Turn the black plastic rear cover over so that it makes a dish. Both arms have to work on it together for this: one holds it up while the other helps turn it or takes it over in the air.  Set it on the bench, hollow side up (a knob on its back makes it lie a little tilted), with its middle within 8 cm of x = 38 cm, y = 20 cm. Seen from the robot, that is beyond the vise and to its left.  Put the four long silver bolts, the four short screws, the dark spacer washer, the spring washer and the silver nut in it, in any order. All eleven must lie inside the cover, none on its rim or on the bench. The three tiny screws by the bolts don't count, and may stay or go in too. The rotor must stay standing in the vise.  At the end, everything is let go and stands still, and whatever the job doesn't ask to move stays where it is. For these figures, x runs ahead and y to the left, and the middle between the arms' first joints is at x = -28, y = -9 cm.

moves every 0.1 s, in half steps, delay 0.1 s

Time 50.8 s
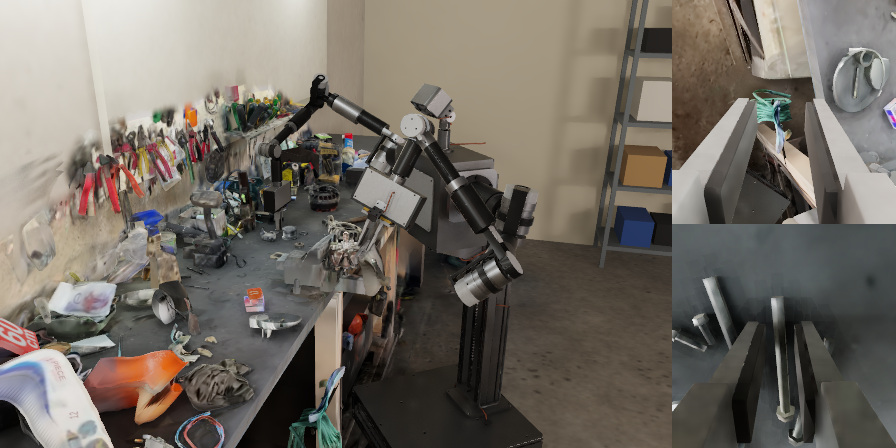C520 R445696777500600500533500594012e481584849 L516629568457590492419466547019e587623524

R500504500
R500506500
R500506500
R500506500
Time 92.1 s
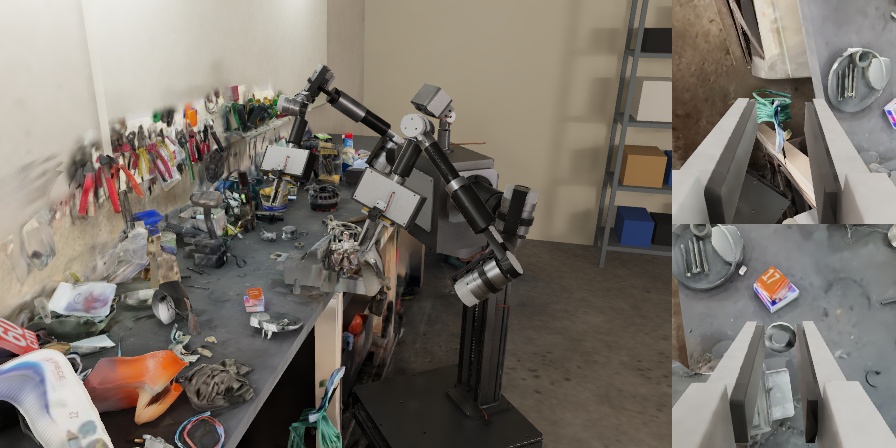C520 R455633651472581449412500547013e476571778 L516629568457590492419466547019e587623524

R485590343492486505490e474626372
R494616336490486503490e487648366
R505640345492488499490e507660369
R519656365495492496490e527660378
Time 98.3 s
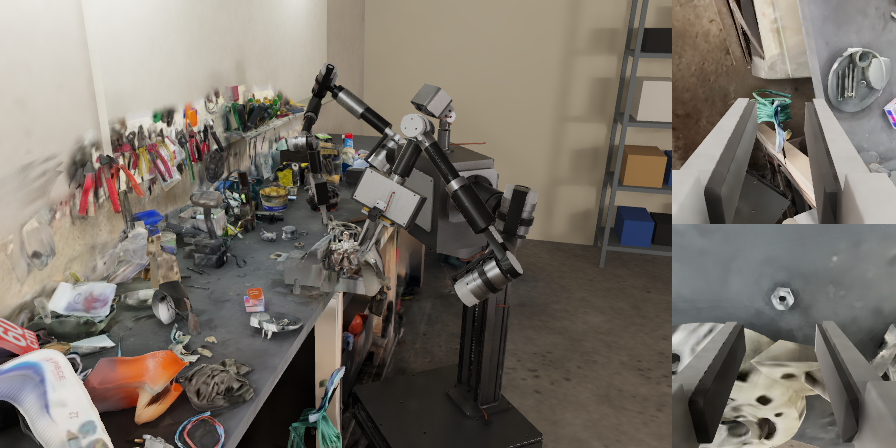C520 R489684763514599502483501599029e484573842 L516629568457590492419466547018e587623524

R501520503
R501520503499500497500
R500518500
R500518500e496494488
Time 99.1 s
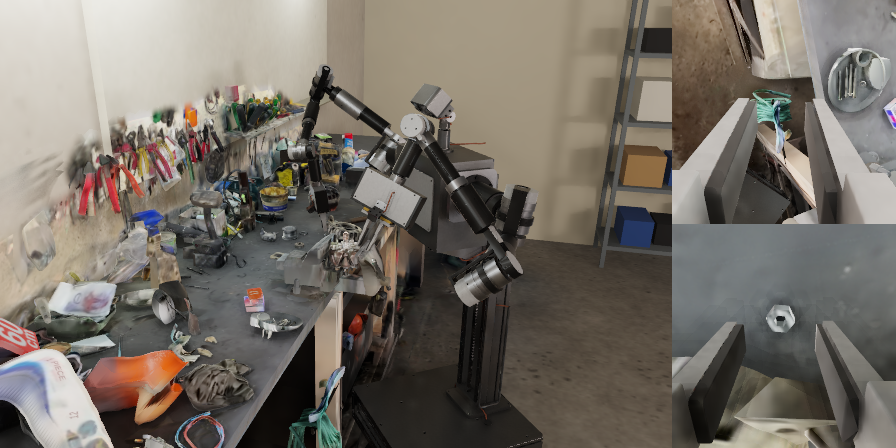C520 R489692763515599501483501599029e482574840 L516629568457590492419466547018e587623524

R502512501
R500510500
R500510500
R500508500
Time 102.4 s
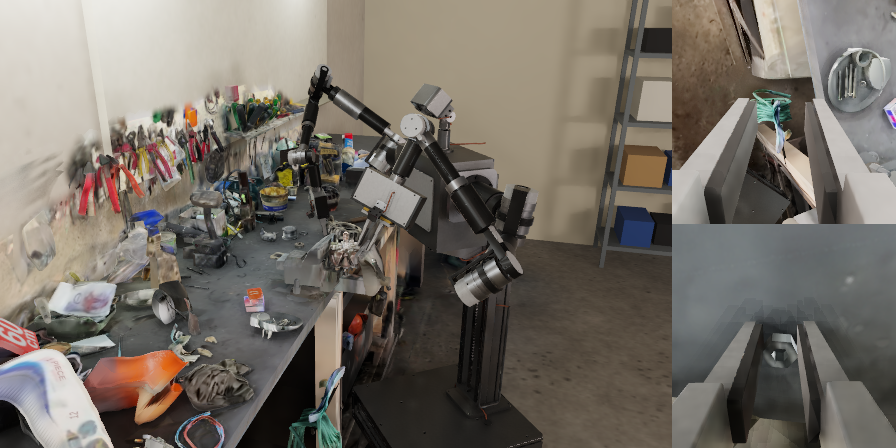C520 R489695764515599502483500599014e482572837 L516629568457590492419466547018e587623524

R488404464491482514490
R480406439488480517490
R474416425488480517490
R474428414490480516490
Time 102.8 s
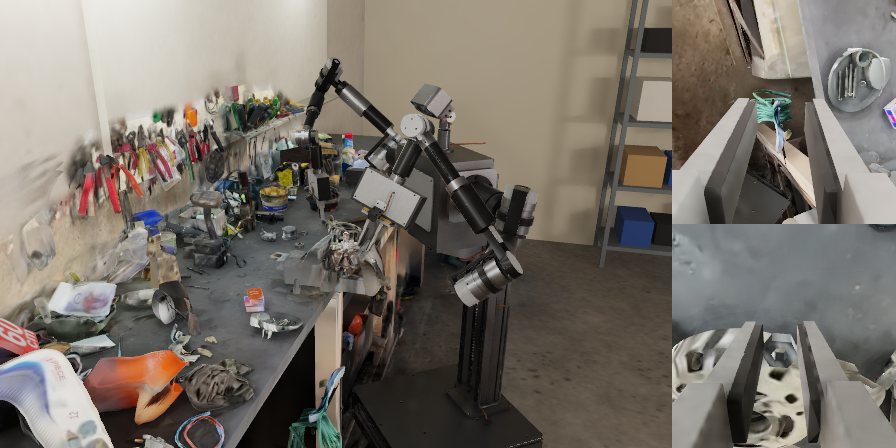C520 R486677755506600497471505596014e488566838 L516629568457590492419466547018e587623524

R473434409490480516490
R474438408490478516490
R474438408490478516490
R474438408488480515490
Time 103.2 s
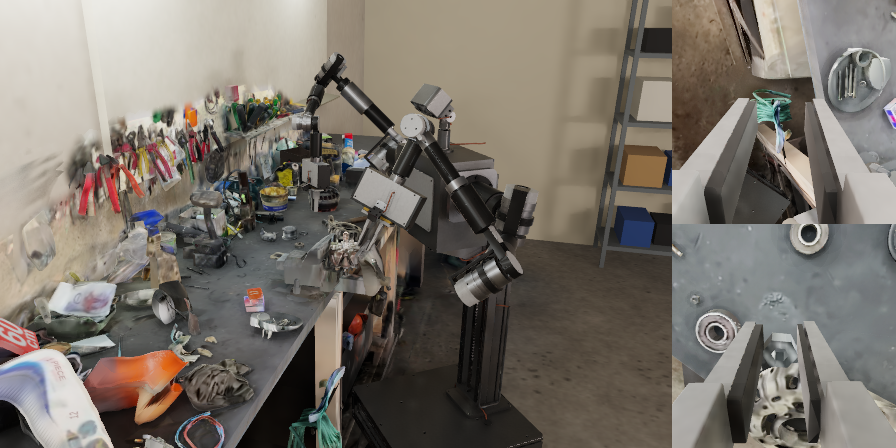C520 R481663736496599490456508590014e488560828 L516629568457590492419466547018e587623524

R474438408489480513490
R474438408491480514490
R474440408490480516490
R474440408490480516490
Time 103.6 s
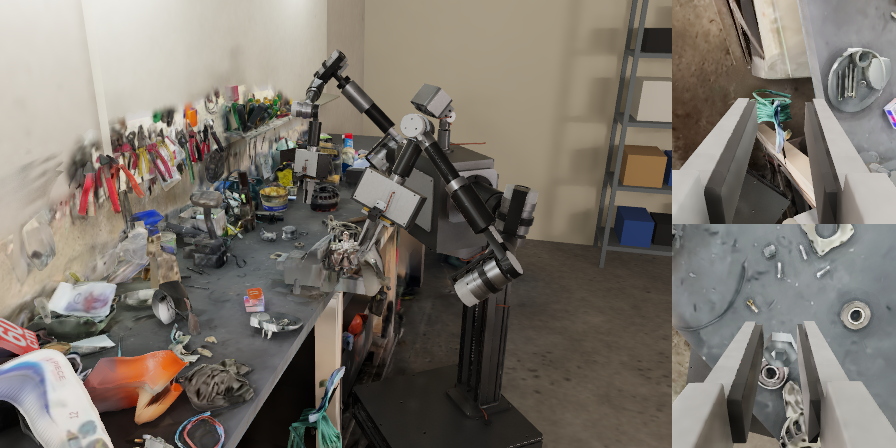C520 R475649717488597481442509581014e488557818 L516629568457590492419466547018e587623524

R474438408488480515490
R475438406488480515490
R474440408491480514490
R474440408491480514490
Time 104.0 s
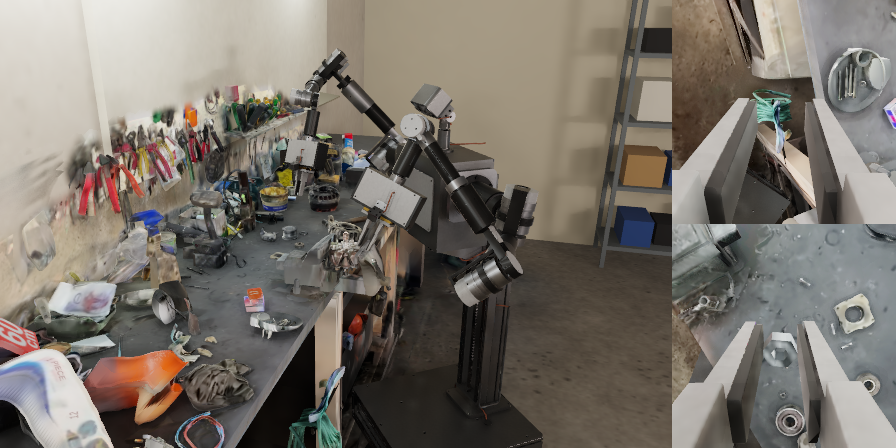C520 R469636697480594471430507571014e488555808 L516629568457590492419466547018e587623524

R474440408490480516490
R476440408490480516490
R477440406489480513490
R475440406489480513490
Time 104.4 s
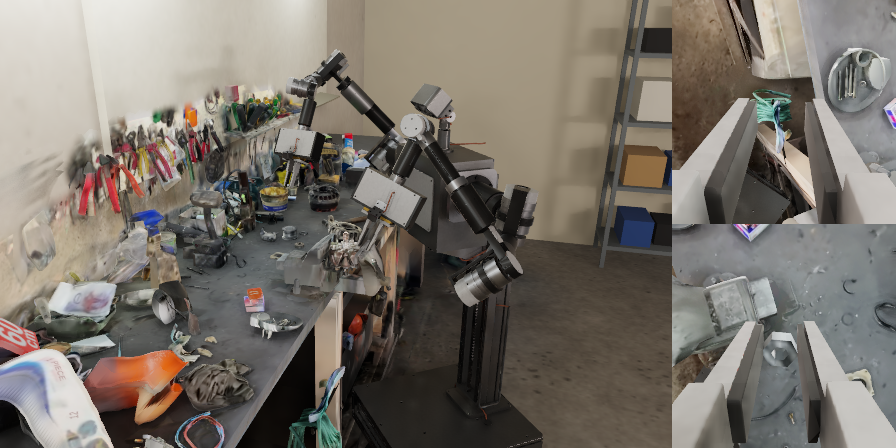C520 R463623678475589461419504559014e487555796 L516629568457590492419466547018e587623524

R474440408491480514490
R488466447495488509490
R497492484
hold
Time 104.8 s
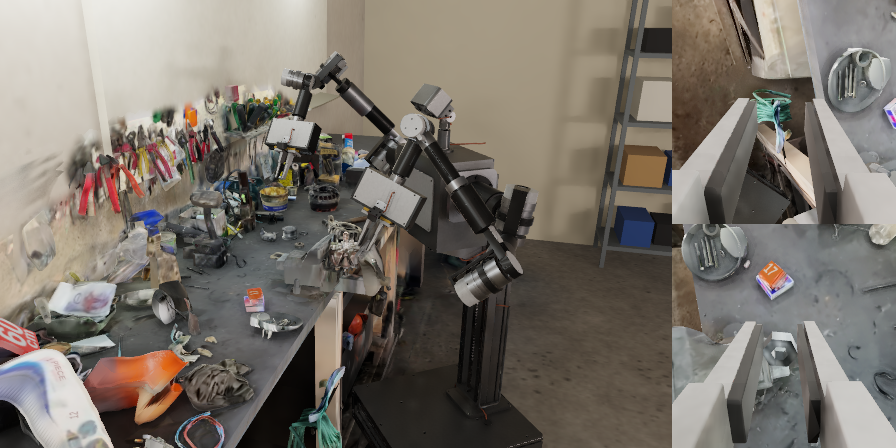C520 R460614663473584453413500549014e486557787 L516629568457590492419466547018e587623524

hold
hold
R496506488e495508492
R484522456499494504490e479528465
R471548415496488505490e461556431
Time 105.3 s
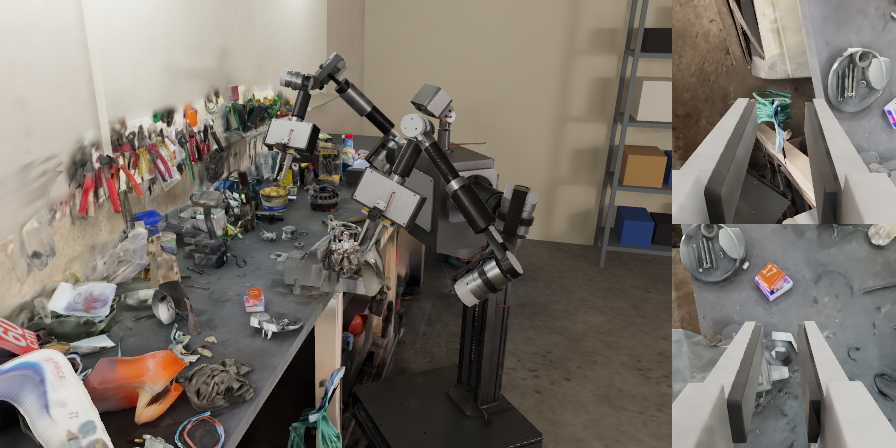C520 R458615661473584452413500549014e485560784 L516629568457590492419466547018e587623524

R465578379496486505490e451586401
R467606356494486504490e451616378
R478632345492486504490e460642370
R490658347496488501490e476662368
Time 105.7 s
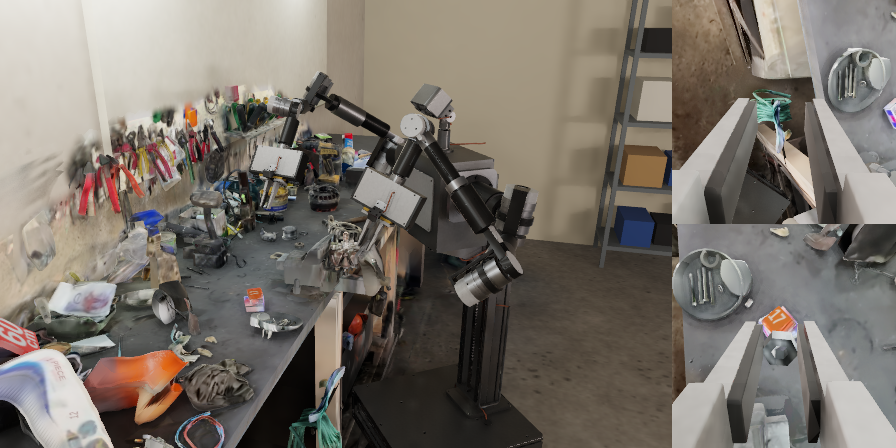C520 R450632636473580447409496541014e477578765 L516629568457590492419466547018e587623524

R506676360497492497490e498670372
R525686379498494493490e519664388
R537682405501494492490e534650406
R544664433503496491490e541626428
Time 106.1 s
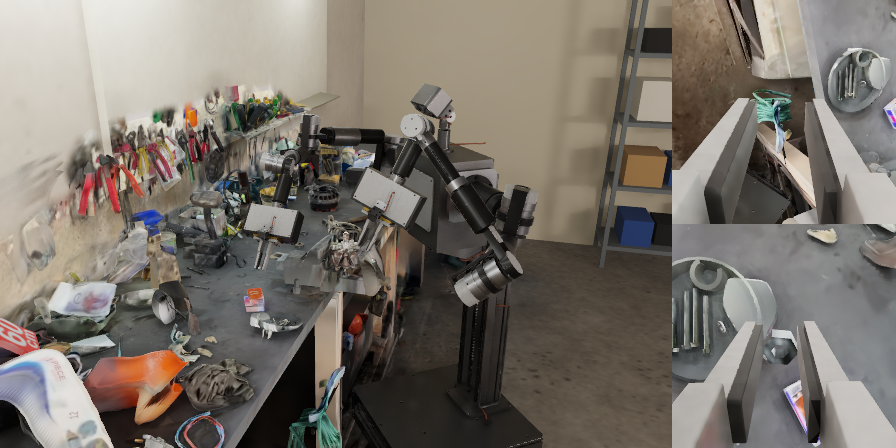C520 R450667609476579444407498536014e476610741 L516629568457590492419466547018e587623524

R542630454503498492490e538594448
R530578475e526554469
R516532491e513520488
R505506498
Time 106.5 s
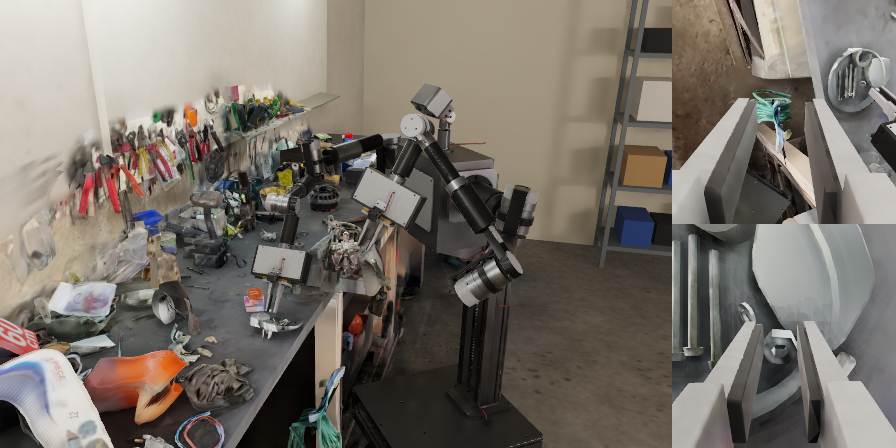C520 R456690601480581444406501534014e482628731 L516629568457590492419466547018e587623524

hold
hold
hold
R500500500503500499520
R500500500503500499520
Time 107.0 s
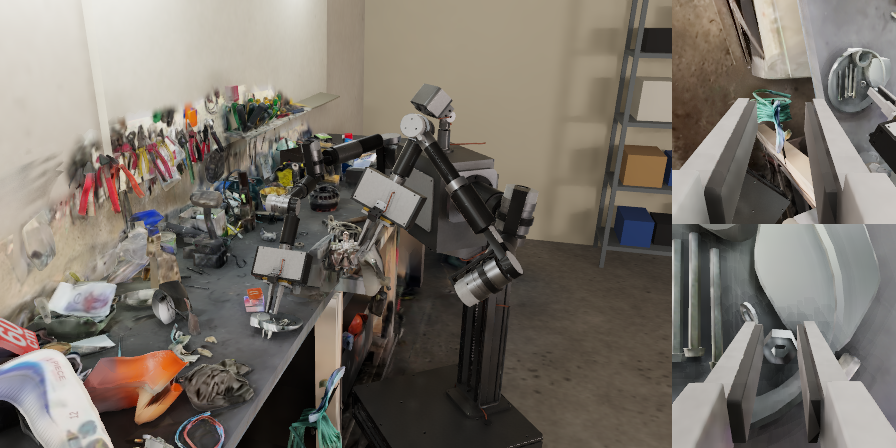C520 R456690601480581445406501534018e483628731 L516629568457590492419466547018e587623524

R500498500500500500509
hold
hold
hold
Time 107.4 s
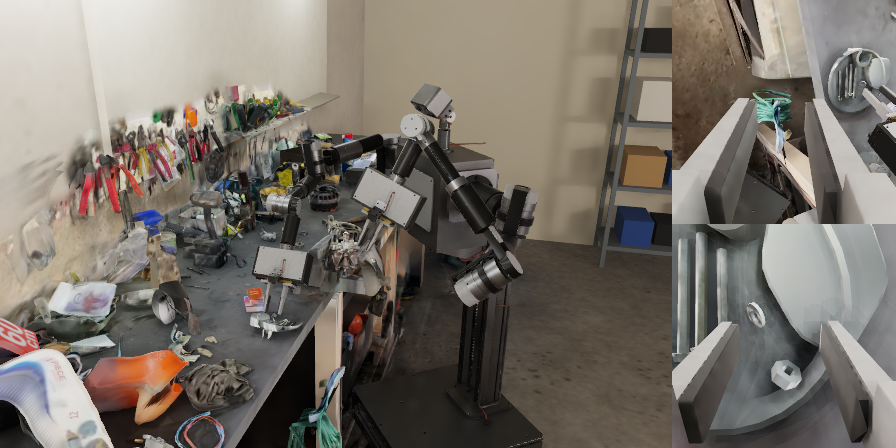C520 R457690600481581445406501534033e483628730 L516629568457590492419466547018e587623524

R504478508
R506456517
R505436544
R503426569500504500500
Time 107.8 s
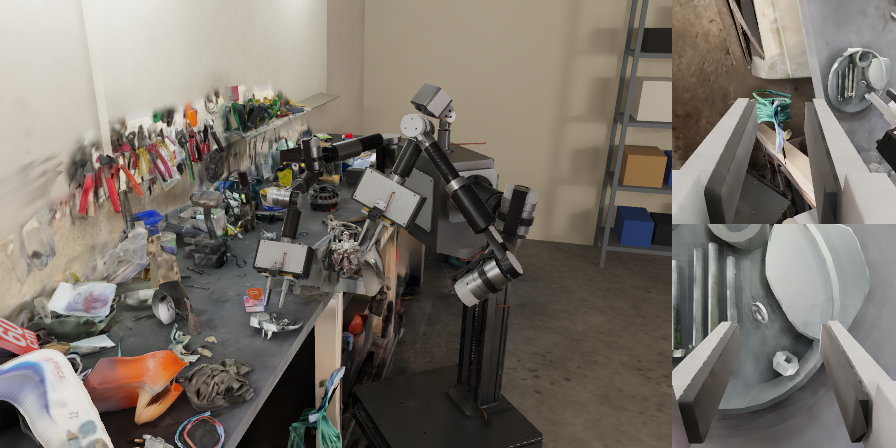C520 R458684603481581445406501534033e480625734 L516629568457590492419466547018e587623524

R496426582499506502500
R496430586499506502500
R498432589500506500500
R498434589502506501500
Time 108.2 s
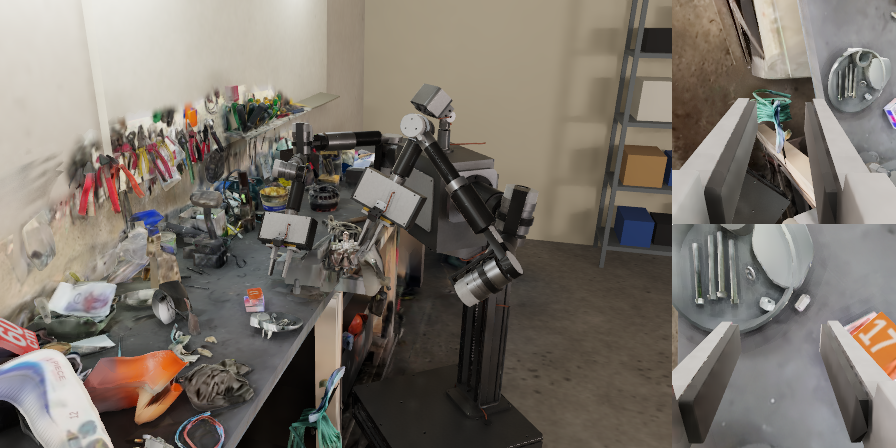C520 R459669620479581445407501538033e470615749 L516629568457590492419466547018e587623524

R497434590501506503500
R498432589499506502500e473466580
R497434590e478468579
R500434587500506500500
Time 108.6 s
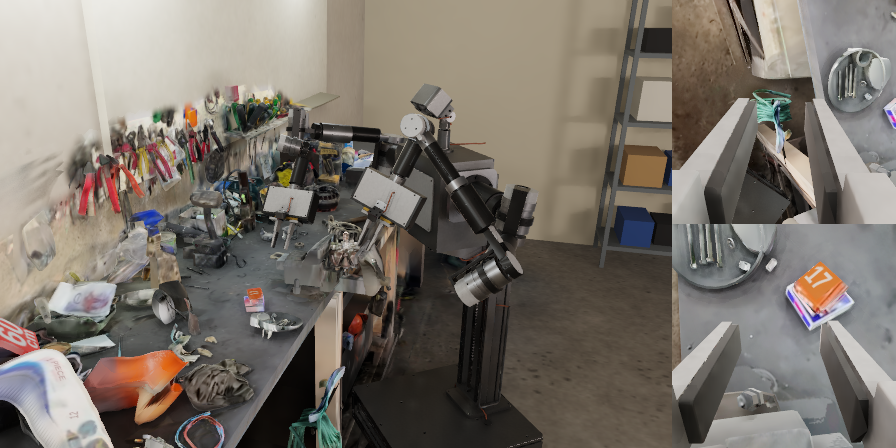C520 R460656639476582447409500541033e464606764 L516629568457590492419466547018e587623524

R498460552
R497486514
hold
hold
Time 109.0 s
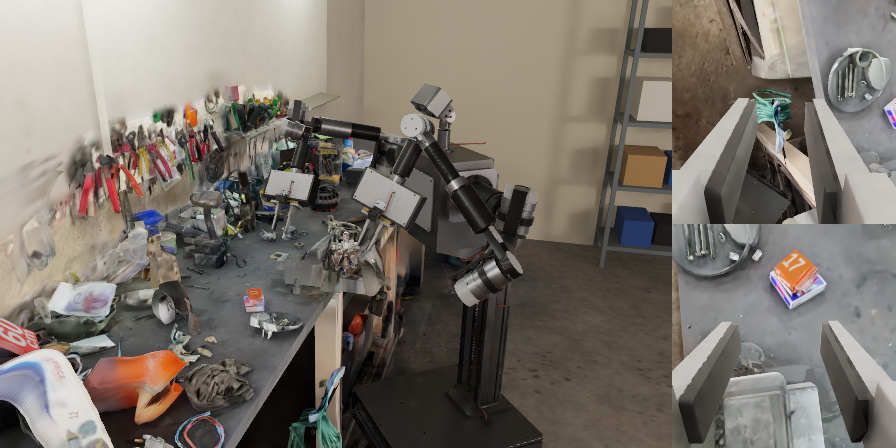C520 R459648647475582448410501544033e462601773 L516629568457590492419466547018e587623524

hold
R501510509502498501500e500498506
R503534533511494500500e499488519
R501564568523490500500e499474532
R497586603532490499500e503462546
R494600634538490495500e505452557
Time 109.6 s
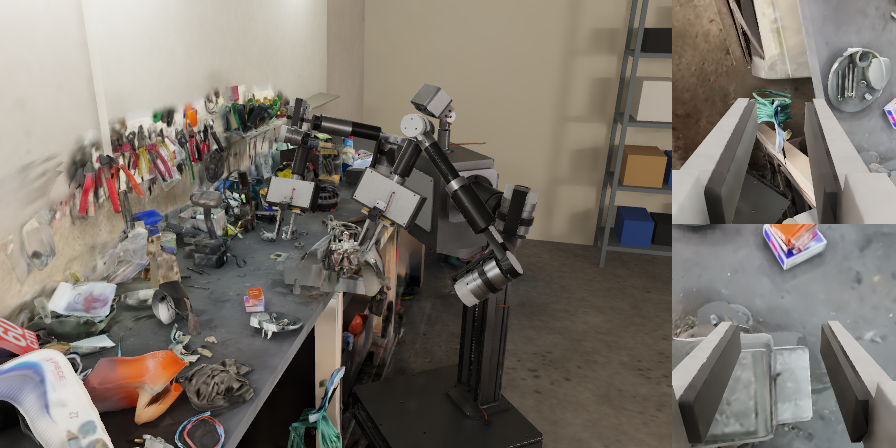C520 R461659657478587456408496538033e462598778 L516629568457590492419466547018e587623524

R491602659539492491500e508448567
R491594676539496487500e513446571
R496582681538500484500e517446570
R497564671532504482500e519452564
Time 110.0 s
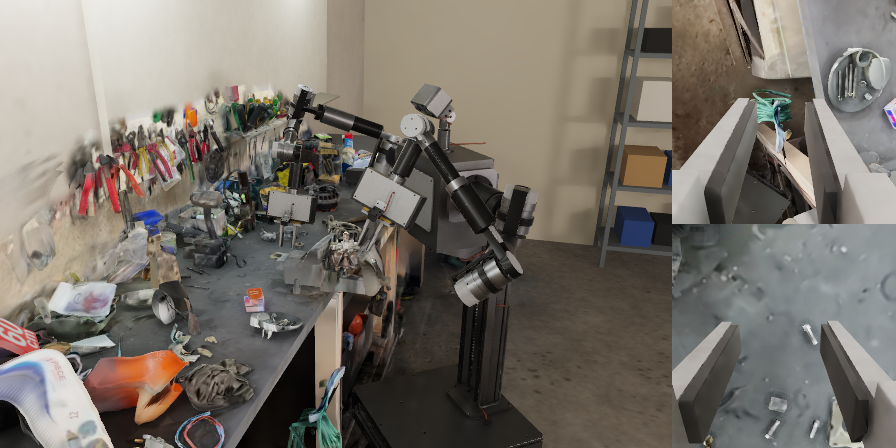C520 R461680691489598482405495531033e464588791 L516629568457590492419466547018e587623524

R504548648526506482500e518460556
R506532613518506485500e517470542
R503516567509504493500e509482527
R499506525e504494512
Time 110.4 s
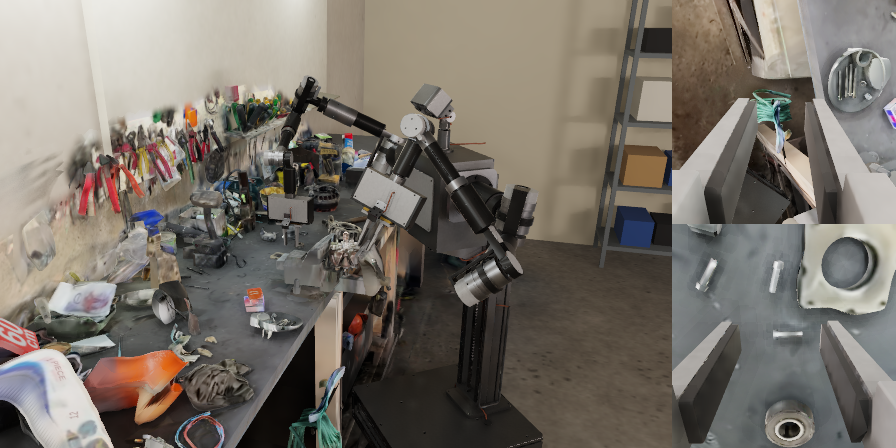C520 R462689718500600499406500534033e467581801 L516629568457590492419466547018e587623524

R501500504
hold
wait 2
R500508500
R500516500
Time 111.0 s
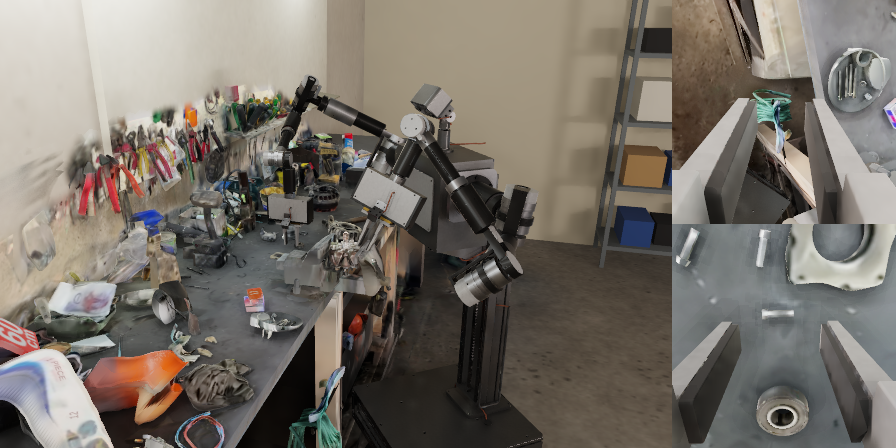C520 R461690720500600500406500534033e467580802 L516629568457590492419466547018e587623524

R502516501
R502516501503502499500
R502514501
R500512500
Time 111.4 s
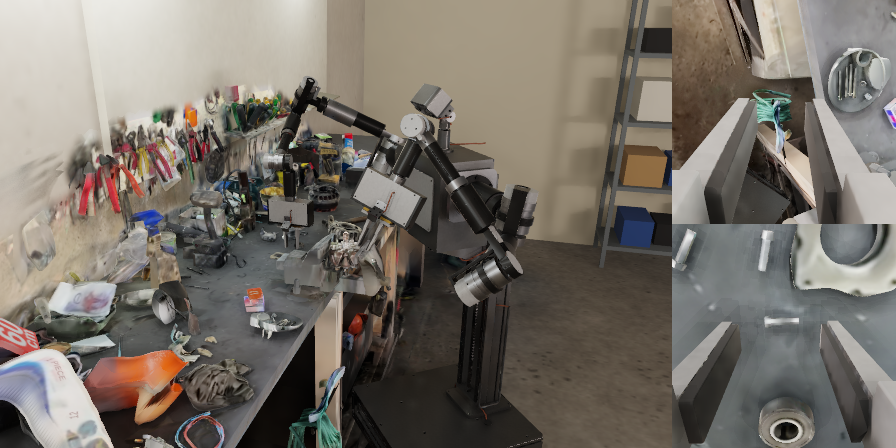C520 R462692720501600500406501535033e467581801 L516629568457590492419466547018e587623524

R500510500
R500510500
R500510500
R500508500
